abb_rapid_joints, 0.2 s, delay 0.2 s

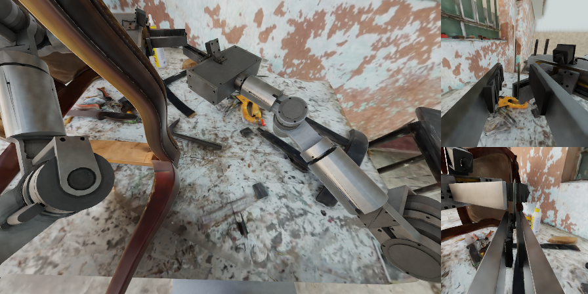R joints 144 -106 -94 -39 50 16 -61, 670 164 266, 69 72 0, 72 -69 0, 4. L joints 24 94 -123 -63 -48 96 63, 678 181 292, 18 -98 0, -98 -18 0, 28. Camera 243 122 482, 53 -10 -84, -5 -100 8
T_ROB_R: MoveAbsJ [143.5,-106.3,-94.2,-38.6,49.9,15.8,-61.4], vmax, fine, tool0;
T_ROB_R: g_MoveTo 3.8;
T_ROB_L: MoveAbsJ [23.9,94.4,-123.3,-62.6,-48.4,96.5,63.1], vmax, fine, tool0;
T_ROB_L: g_MoveTo 28.4;

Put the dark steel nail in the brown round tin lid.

T_ROB_R: MoveAbsJ [143.6,-106.3,-94.2,-38.6,49.7,15.9,-61.2], vmax, fine, tool0;
T_ROB_R: g_MoveTo 0.0;
T_ROB_L: MoveAbsJ [23.9,94.5,-123.3,-62.6,-48.4,96.4,63.1], vmax, fine, tool0;
T_ROB_L: g_MoveTo 0.0;
